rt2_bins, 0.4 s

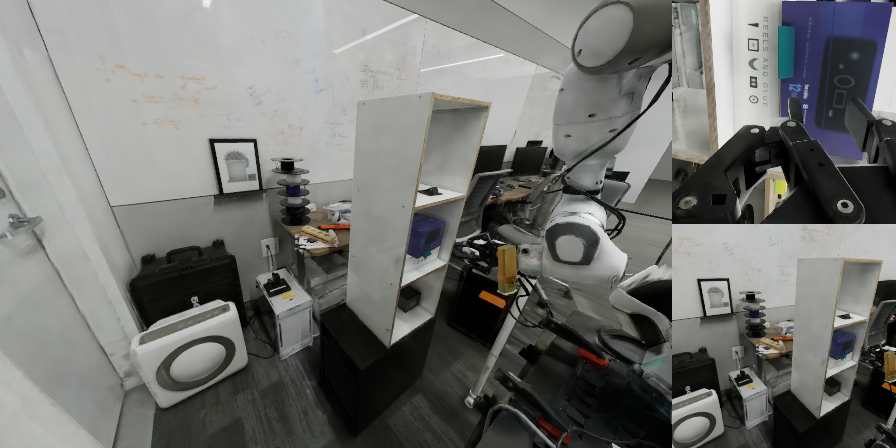R 506 -197 -163, 94 14 -31, 31 5 95, 38. Camera 169 519 216, 78 -48 -40, -52 -85 2

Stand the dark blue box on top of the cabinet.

0 153 136 108 131 110 126 146
